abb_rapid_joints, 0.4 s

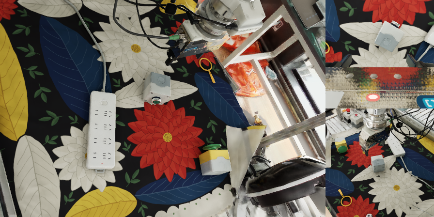R joints -3 -86 89 -93 -89 -3, 509 95 192, -2 3 -100, 3 -100 -3, 101. Camera 799 -376 760, -24 50 -83, 39 83 39
MoveAbsJ [-2.9,-86.1,88.8,-93.4,-88.9,-3.4], vmax, fine, tool0;
g_MoveTo 101.2;

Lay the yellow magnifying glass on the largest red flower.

MoveAbsJ [10.3,-84.5,96.2,-103.0,-90.1,9.7], vmax, fine, tool0;
g_MoveTo 86.6;
